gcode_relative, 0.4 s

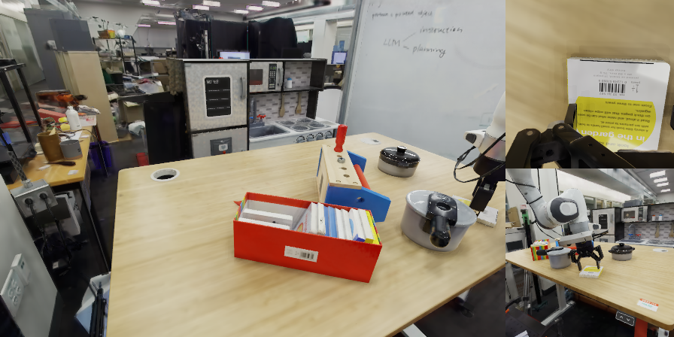R 406 -153 17, 2 -15 -99, -25 96 -15, 89. Camera 249 639 392, 77 -46 -45, -51 -86 2

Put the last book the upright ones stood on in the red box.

G91 G1 X3.0 Y-11.7 Z-1.3 A1.4 B0.4 C-0.1 S88.6
